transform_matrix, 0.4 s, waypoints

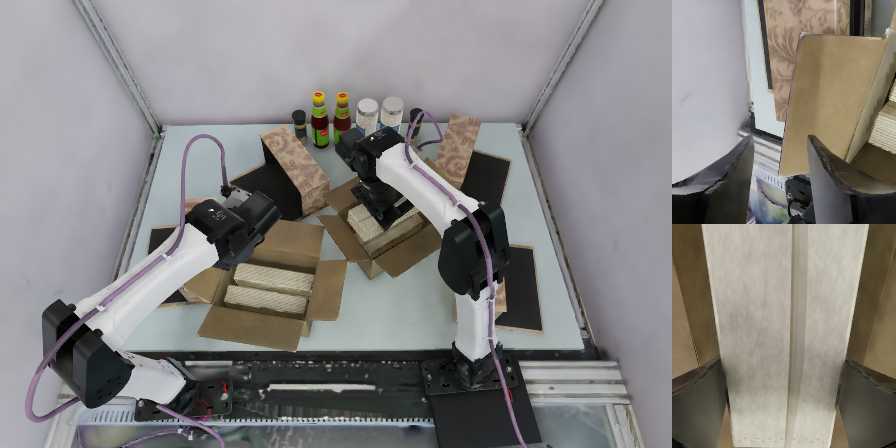R 342 -144 153, 18 -30 -94, -87 -49 -1, 70. L 247 237 212, 52 50 -69, -8 -78 -63, 37. Camera -139 -14 951, 50 -3 -86, -8 -100 -1
right matrix: 0.461 -0.870 0.176 0.342 -0.816 -0.494 -0.299 -0.144 0.347 -0.006 -0.938 0.153; gripper: 0.070
left matrix: 0.851 -0.084 0.518 0.247 -0.382 -0.776 0.502 0.237 0.359 -0.625 -0.693 0.212; gripper: 0.037

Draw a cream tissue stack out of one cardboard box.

right matrix: 0.502 -0.778 0.377 0.343 -0.845 -0.534 0.024 -0.098 0.183 -0.331 -0.926 0.217; gripper: 0.064
left matrix: 0.875 -0.061 0.481 0.280 -0.188 -0.957 0.221 0.230 0.447 -0.284 -0.848 0.220; gripper: 0.085
